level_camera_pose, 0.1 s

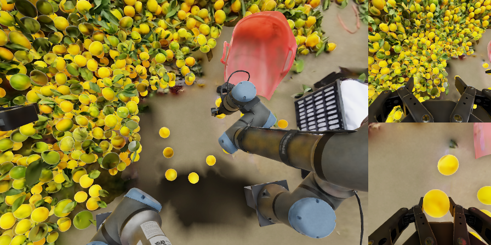R 260 872 240, -1 100 0, 99 1 17, 53. L -303 351 94, -6 87 48, 99 0 13, 88. Camera 958, 8 97 21, 100 -8 0
R565718310499600500599501517053 L424588274494587548599500513088

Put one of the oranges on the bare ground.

R537725313500600500595501530013
